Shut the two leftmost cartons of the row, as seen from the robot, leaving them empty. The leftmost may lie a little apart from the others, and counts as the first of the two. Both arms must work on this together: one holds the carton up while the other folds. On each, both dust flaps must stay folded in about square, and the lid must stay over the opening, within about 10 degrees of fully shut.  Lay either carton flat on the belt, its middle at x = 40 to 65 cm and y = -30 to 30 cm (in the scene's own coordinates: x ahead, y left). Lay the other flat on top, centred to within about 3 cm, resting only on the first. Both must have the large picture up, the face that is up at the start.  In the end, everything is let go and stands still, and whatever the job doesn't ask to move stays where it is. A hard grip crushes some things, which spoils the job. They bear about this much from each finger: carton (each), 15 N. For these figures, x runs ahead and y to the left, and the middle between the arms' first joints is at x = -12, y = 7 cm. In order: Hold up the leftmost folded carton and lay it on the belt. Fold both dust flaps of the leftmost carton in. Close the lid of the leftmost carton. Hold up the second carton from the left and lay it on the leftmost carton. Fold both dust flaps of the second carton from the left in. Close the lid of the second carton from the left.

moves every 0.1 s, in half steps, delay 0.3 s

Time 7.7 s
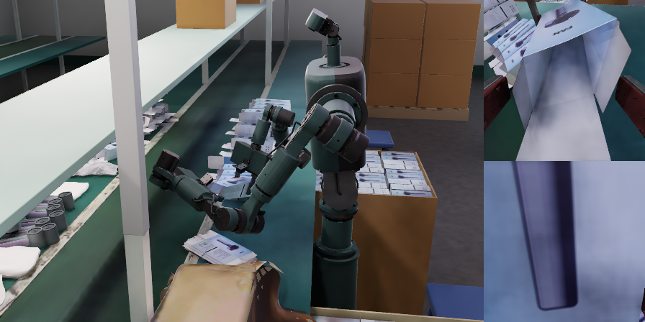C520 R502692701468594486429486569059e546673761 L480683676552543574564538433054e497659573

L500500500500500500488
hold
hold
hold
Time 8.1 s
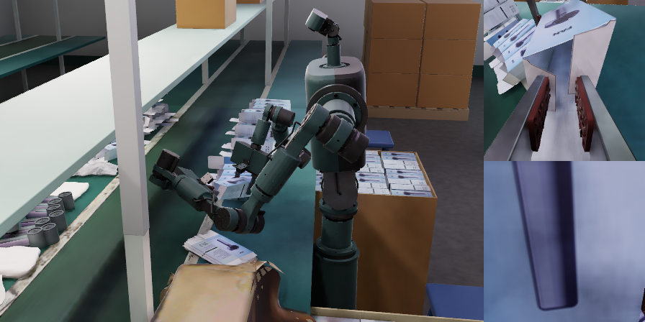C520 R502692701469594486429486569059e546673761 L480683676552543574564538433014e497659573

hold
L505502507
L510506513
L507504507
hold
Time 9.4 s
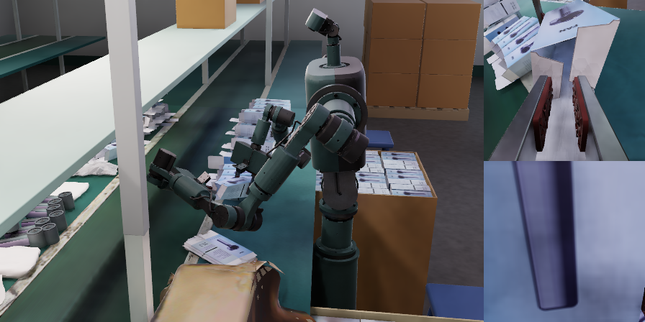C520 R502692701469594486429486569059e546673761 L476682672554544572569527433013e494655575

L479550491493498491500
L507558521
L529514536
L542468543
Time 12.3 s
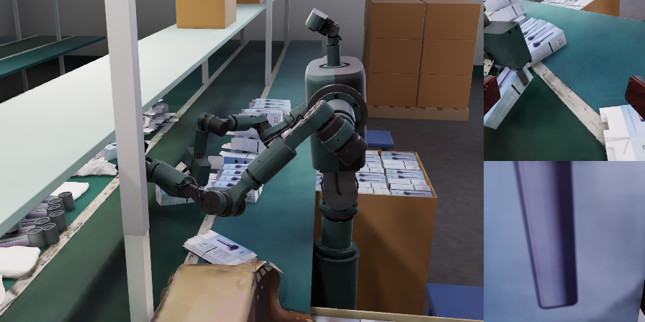C520 R454706721485598509467487594059e522652760 L463668657553544572567530432086e488646571

R489532512
R495518505500500500527
R500504502500500500527
R500500500500500500515
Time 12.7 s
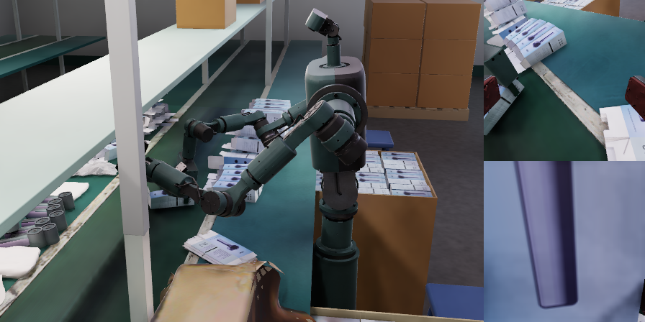C520 R448712726486599510471487595059e520649758 L463668657553544572567530432086e488646571

hold
hold
hold
hold
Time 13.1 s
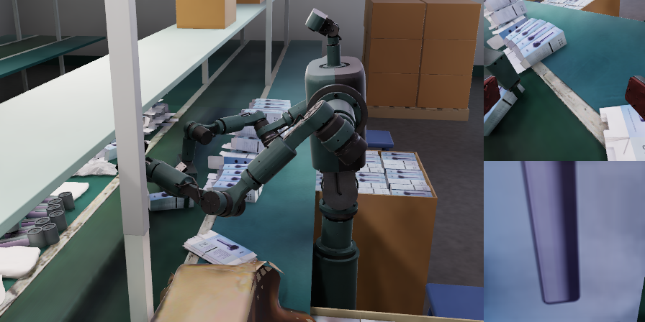C520 R449713726486599510471487595085e520649758 L463668657553544572567530432086e488646571

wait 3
R504482497
R508462497
R516436498500502500500
R526416496500506500500
R548434510498532502500
R564460522499554504500
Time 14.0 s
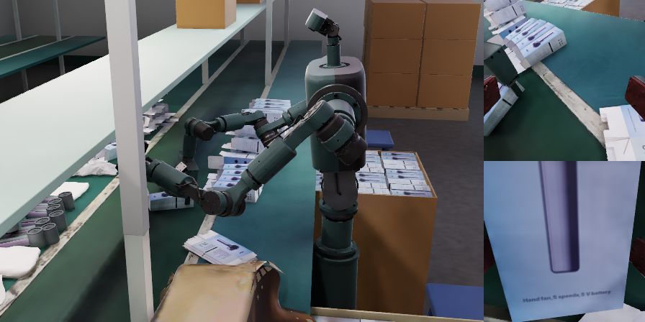C520 R451705725487599510472486595085e520649760 L463668657553544572567530432086e488646571

R568474527498556502500
R566478525498552502500e535546487
R549486519498538502500e530536480
R532490510500524500500
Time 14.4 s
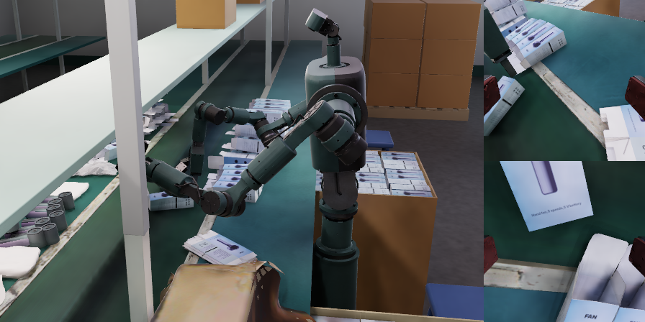C520 R463694728488598513505487599085e522652762 L463668657553544572567530432086e488646571

R515496504500510500500
hold
hold
hold
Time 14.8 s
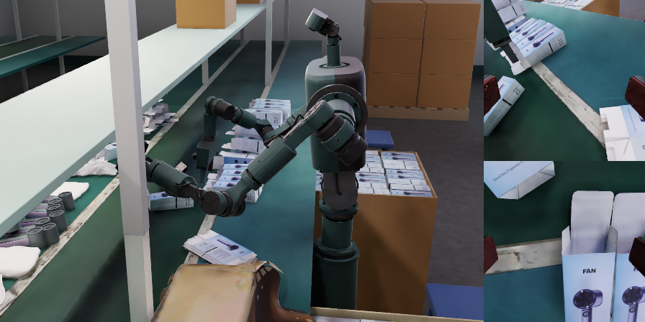C520 R470691732490598515525488596085e526658761 L463668657553544572567530432086e488646571

hold
R500522500
R500542500
R502562500
R500576500
R524552495
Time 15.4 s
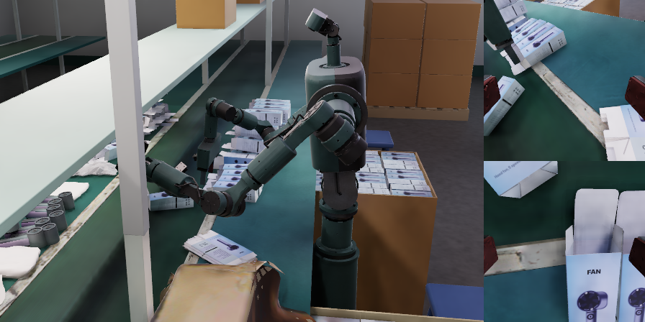C520 R470695731490598514525489596085e528660761 L463668657553544572567530432086e488646571

R545522488
R555510486
R557504486e539530487
R551502487e534526485
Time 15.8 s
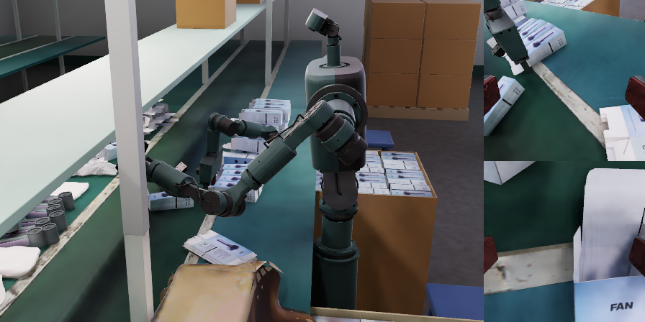C520 R475706730490598515525488596085e534665762 L463668657553544572567530432086e488646571

R545500488
R520480495
R500462500
R519446503
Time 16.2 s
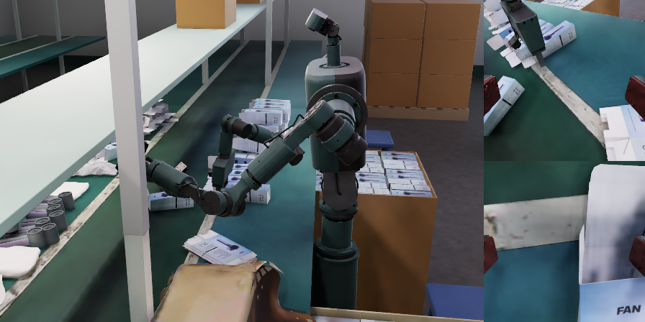C520 R486707727490598515525488596085e540670760 L463668657553544572567530432086e488646571

R547436504496500501500
R579452505494500499500
R602472506494500497500
R600478506494502497500
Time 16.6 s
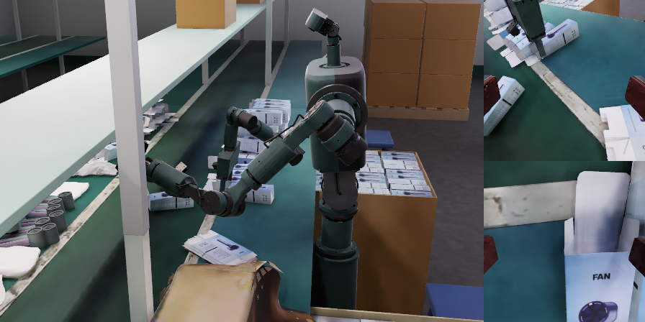C520 R491696728490598514525489596085e541671758 L463668657553544572567530432086e488646571

R594480505494500499500
R567486503
R542492500498500498500
R520496501
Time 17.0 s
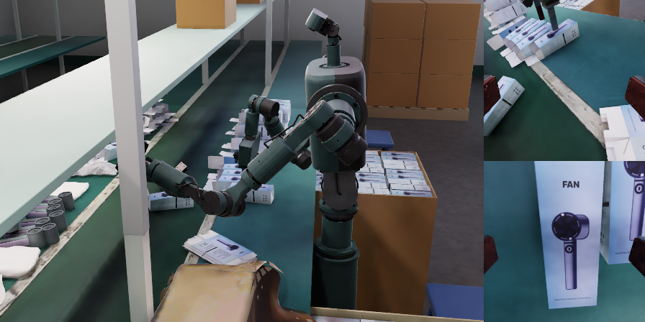C520 R512690729491599509525494597085e549675756 L463668657553544572567530432086e488646571

R504500501
hold
hold
R512516496502502500500
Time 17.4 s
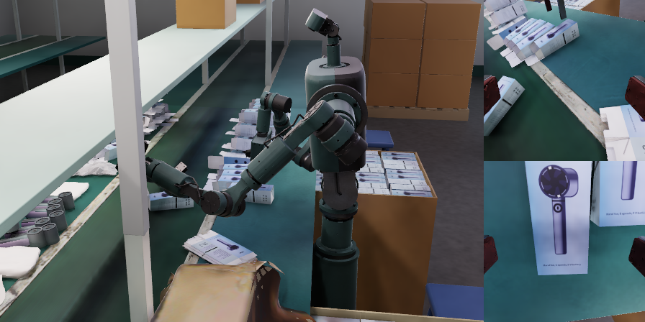C520 R517689729492599508525494597085e554677754 L463668657553544572567530432086e488646571

R521532493506502497500
R527552494510502497500
R530564496514502496500
R518562502508500497495
R505558507502500500495
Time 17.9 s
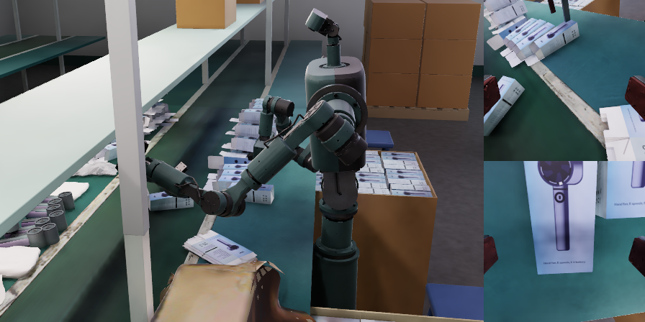C520 R521695728492599511526491596085e558679756 L463668657553544572567530432086e488646571

R501552508500500500492
R499544508500500500492
R499524506500500500492
R500506502500500500492
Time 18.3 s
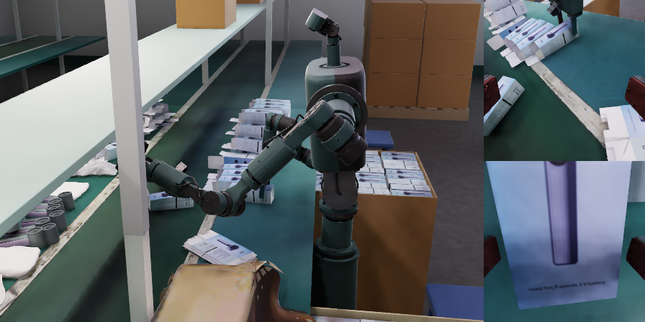C520 R523707728494599515526487596078e564682761 L463668657553544572567530432086e488646571

R500500500500500500492
R500500500500500500492
R500500500500500500492
R500500500500500500492
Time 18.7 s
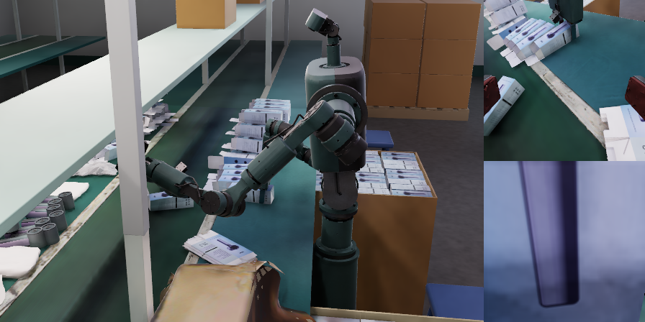C520 R523711730494599515526487596067e566682764 L463668657553544572567530432086e488646571

R500500500500500500492
R500500500500500500492
R500500500500500500495
R500500500500500500495
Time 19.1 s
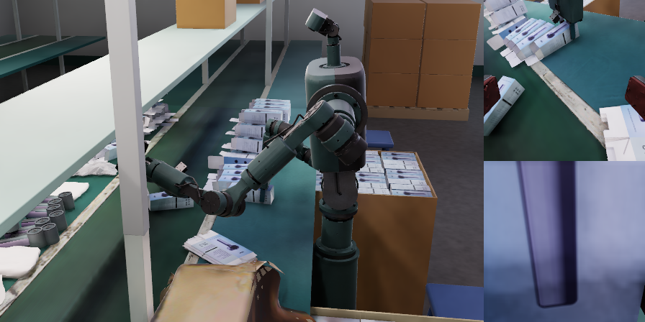C520 R523711730494599515526487596059e566682764 L463668657553544572567530432086e488646571

R500500500500500500506
hold
hold
hold
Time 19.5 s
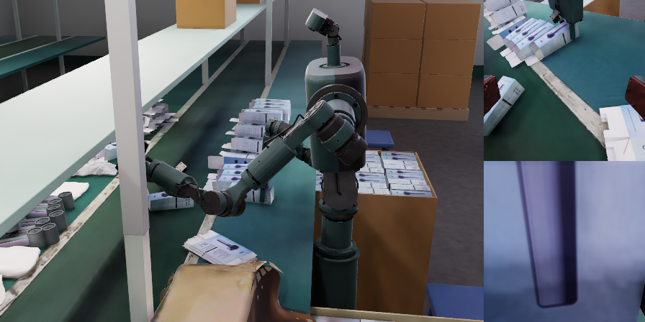C520 R523711730494599515526487596059e566682764 L463668657553544572567530432086e488646571

R497478496
R497456490
R487436476500492502500
R475424463499484504500
R467446454497460508500
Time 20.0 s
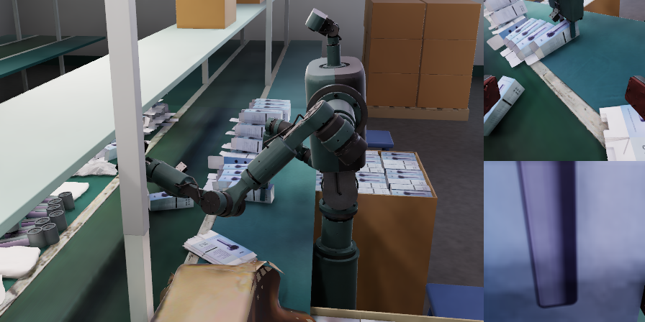C520 R523707729494599516526486595059e563681761 L463668657553544572567530432086e488646571

R463472453498438512500
R459486451496434515500
R457490449496436515500
R458490447496436513500 L510508513
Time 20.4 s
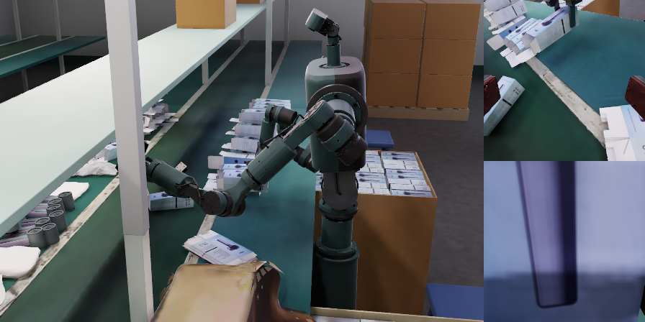C520 R517695719485598511498488599059e553677756 L463668657553544572567530432086e488646571

R458492447496436513500 L521516523
R461492451496442513500 L533526538
R466492458498448512500 L543532547
R476496473499466508500 L538528539
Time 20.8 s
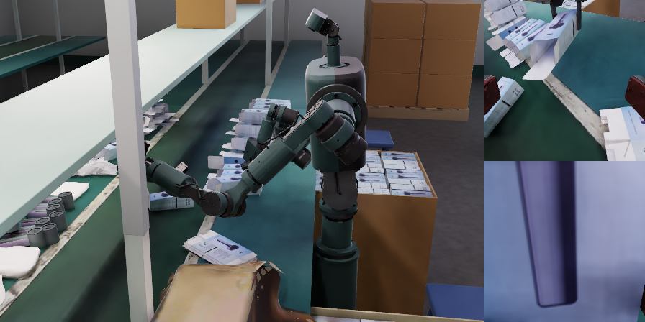C520 R507693707472596496451490586059e545673762 L465670659554544572567530432086e490649572

R486498486499482504500 L528520528500502500500
R495498493500492502500 L514510514
Re491494505 L503502504
Re493494507
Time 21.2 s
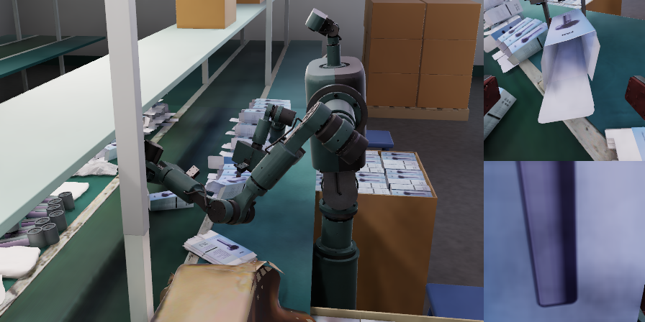C520 R502692701469594486429487569059e540670766 L473675667554544572567530432086e493654574

hold
hold
hold
L514514514
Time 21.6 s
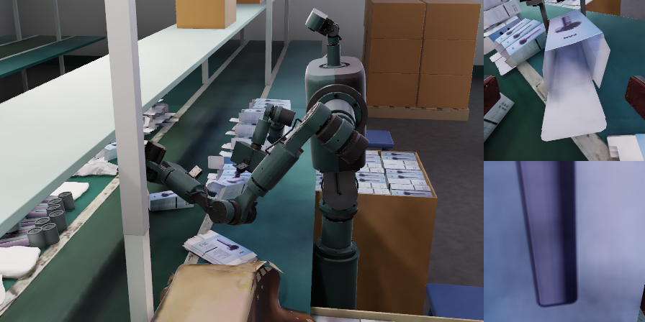C520 R502692700469594486429486569059e538669767 L473675668554544571566530431086e494655575

L530528528500496500500
L535534532
L535534532500498498500
L521518517500498498460
L505504503500500500460
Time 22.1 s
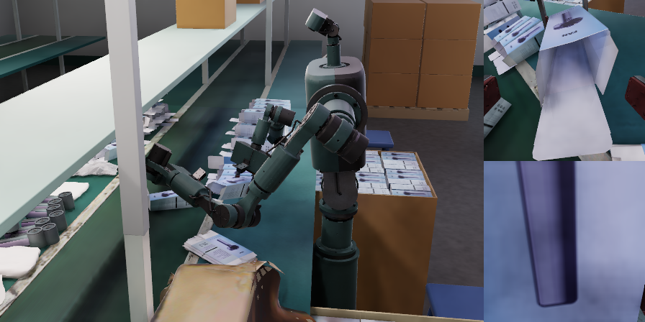C520 R502692700469594486429486569059e538669767 L478680672553544572568530433086e497658576

L498500500500500500460
L500500500500500500460
L500500500500500500471
L500500500500500500488
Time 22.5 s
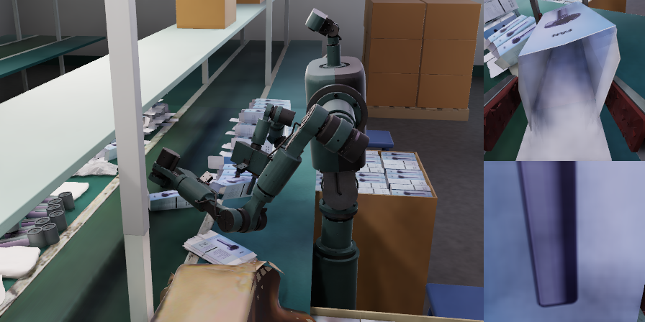C520 R502692700469594486429486569059e538669767 L481682675553544573568529433041e499661577

hold
hold
hold
hold
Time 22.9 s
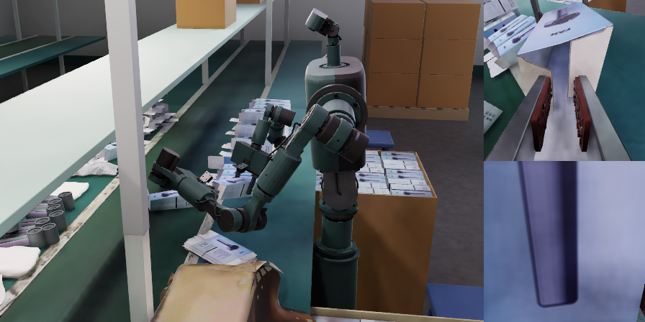C520 R502692700469594486429486569059e538669767 L481682675553544573568529433013e499661577

L505502505
L510506513
L507504509
hold
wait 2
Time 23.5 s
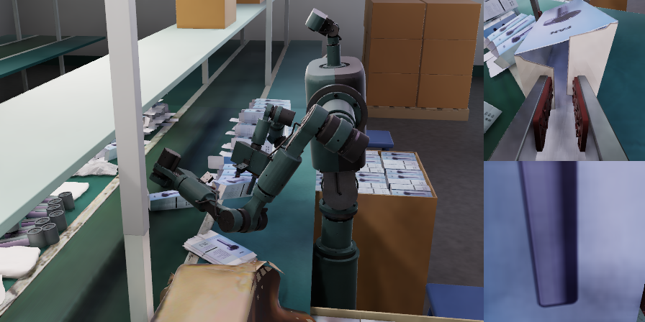C520 R502692700469594486429486569059e538669767 L482683676553544573568529433013e499662578

L486494484495498495500
L470488470491498491500
L451480452488496487500
L437476436485494482500
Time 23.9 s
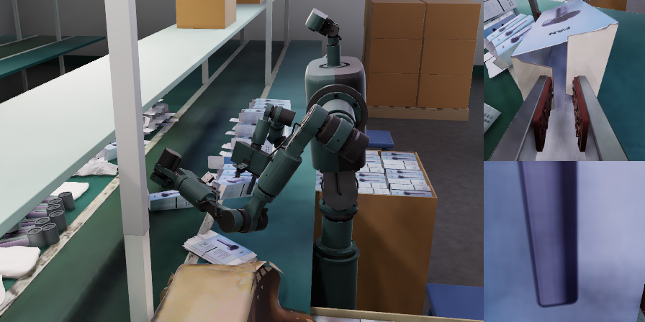C520 R502692700469594486429486569059e538669767 L481683676553544572569527433013e498660577

L440506444488496486500
L448536457490496489500
L481550491495498495500
L511558521
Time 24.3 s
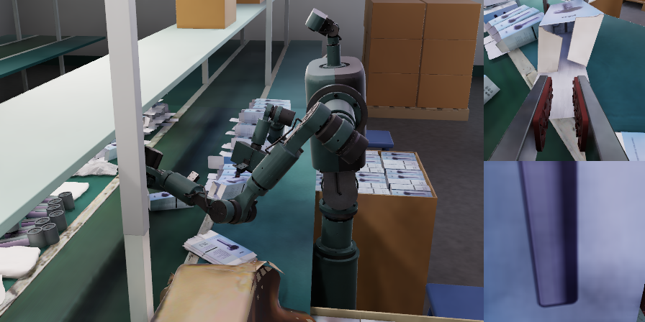C520 R502692700469594486429486569059e538669767 L469681664556545570574513434013e493654577

L531512536
L540464543
L544450540
L543448534
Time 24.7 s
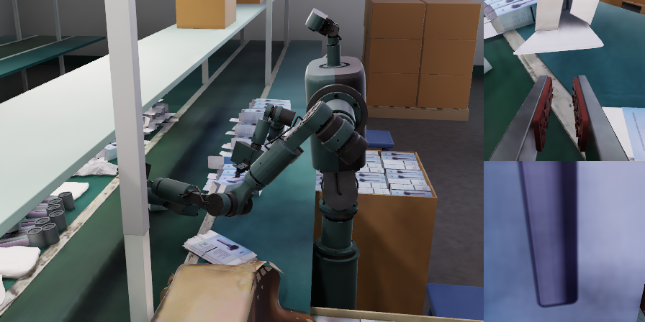C520 R502692700469594486429486569059e538669767 L469690665556546569574509434013e492652580

L539460531
L536474529
L528488526
L521498521
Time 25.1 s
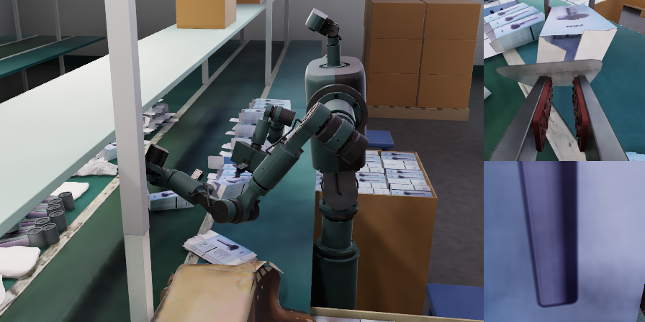C520 R502692700469594486429486569059e538669767 L478679673556545569574509434013e495657580

L512500511
L504500501
L500500500
hold
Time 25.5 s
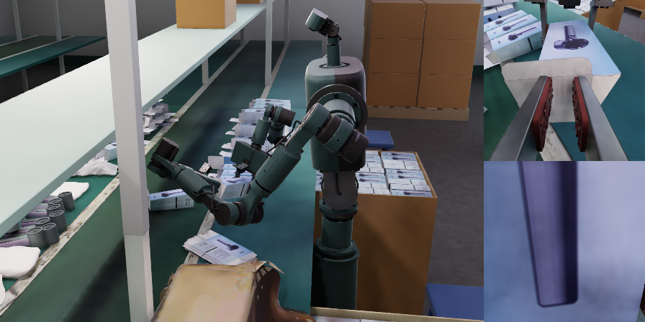C520 R502692701469594486429486569059e538669767 L483677678556545569574509433013e497659582

hold
L492492485
L482484470
R487500506500504498500 L461476451503502504540
R476500513501506496500e478482515 L447470435505502507540
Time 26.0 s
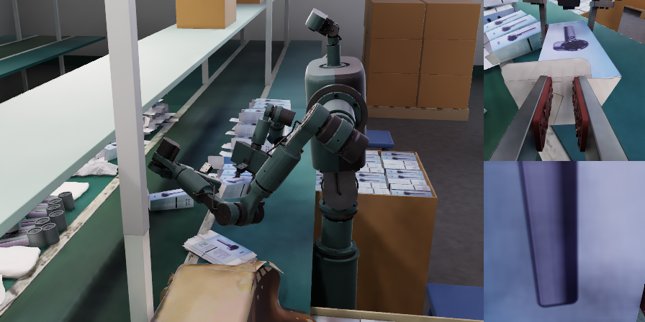C520 R502692700469594486429486569059e538668767 L482677677556545569574509433013e496658581

R450500529503514494500e466472517 L436470434512506514540
R423500543505524491500 L431474437519510522540
R406502551507528489500 L447480455514506516523
R397500557508530487500 L464486471510504511506
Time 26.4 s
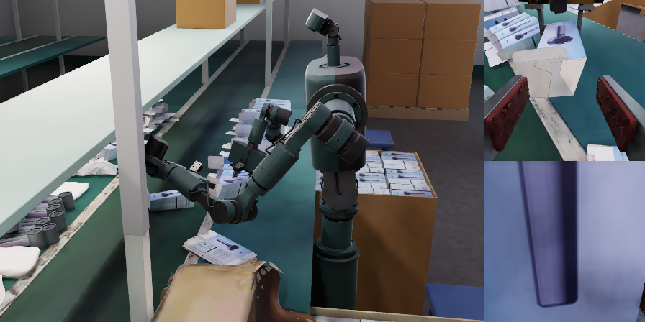C520 R496692703471595489432488572059e534665769 L472671665556545570571518432062e493653577

R395498557508532487500 L482492486505502505500
R393502559508532487500 L496496499
R400500554509530489500
R406502553509530489500
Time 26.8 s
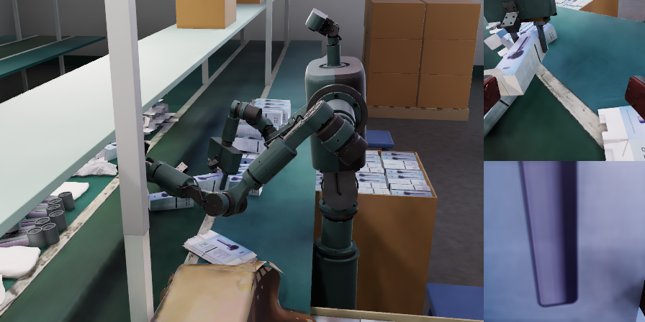C520 R474693716479598501450488586059e526656769 L463668657554544572567530432085e490648574

R434508531505518493500
R458520516501510496500e492484473
R476528503e501500476
R487530496
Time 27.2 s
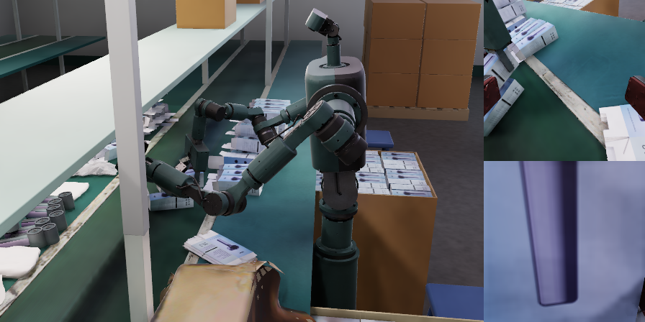C520 R455693727487599509467487593059e518647765 L463668657554544572567530432085e489648574

R494518497502500500528
R498504498502500500528
R500500500500500500515
hold
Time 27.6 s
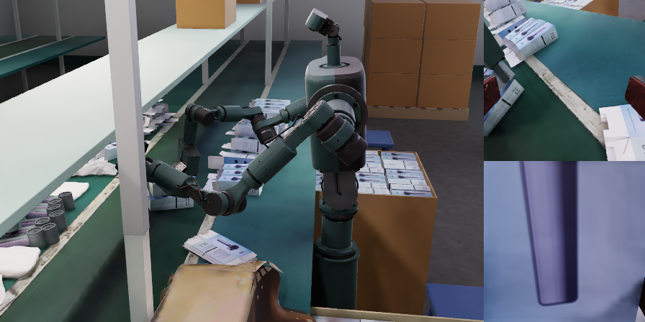C520 R452699726489599509468488594071e517645762 L463668657554544572567530432085e489648574

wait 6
R504480499
R510460497
R544456512
R577460528
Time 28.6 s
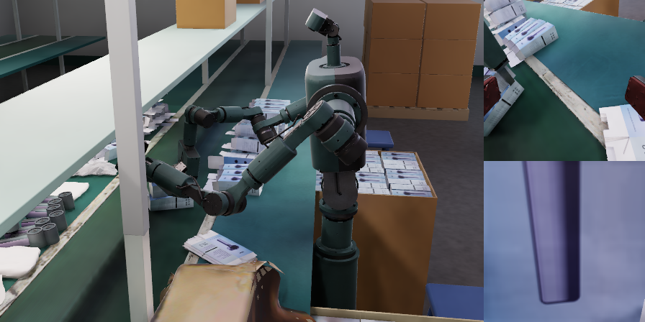C520 R452698726489599510468487594086e518646762 L463668657554544572567530432085e489648574

R586470535
R585474531
R564484525e530540512
R541490517e522530499
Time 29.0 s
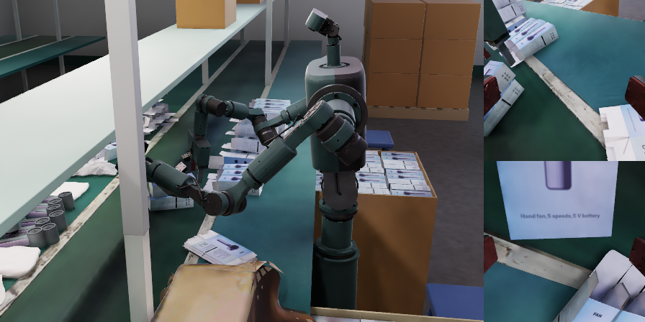C520 R465688730489599510468487594086e520650768 L463668657554544572567530432085e489648574

R519494505
R504500501
hold
hold
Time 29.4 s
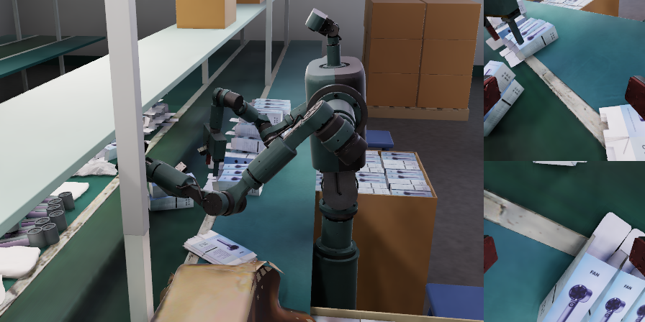C520 R475686734489599510468487594086e525656771 L463668657554544572567530432085e489648574

hold
hold
hold
hold
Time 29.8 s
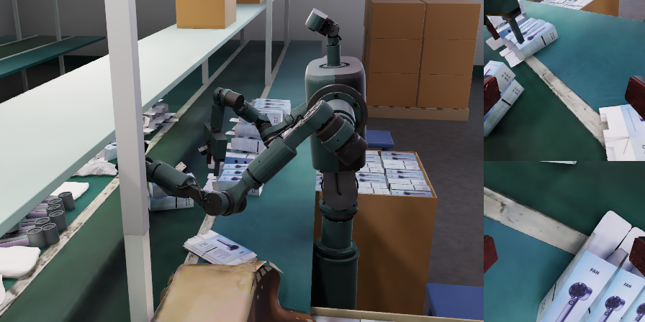C520 R475686734489599510468487594086e525656771 L463668657554544572567530432085e489648574

hold
hold
hold
hold
